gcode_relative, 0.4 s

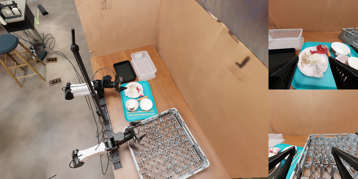R 243 -217 221, 98 18 1, 18 -98 -7, 89. L 243 230 159, 95 -8 -31, -8 -100 0, 80. Camera 91 -505 1277, 16 50 -85, 95 -31 0

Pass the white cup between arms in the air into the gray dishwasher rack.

T2 G91 G1 X4.2 Y-60.0 Z-2.6 A5.6 B25.5 C-13.7 S57.6
